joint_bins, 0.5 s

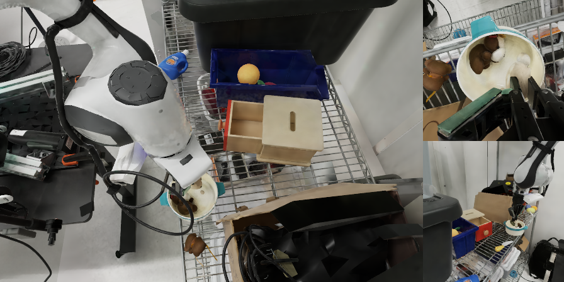R joints -20 35 1 -114 0 155 -9, 600 -212 104, 11 -3 -99, 18 98 -1, 14. Camera 640 -427 713, 2 45 -89, 100 -7 -1

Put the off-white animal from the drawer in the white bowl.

129 137 127 131 126 135 129 0
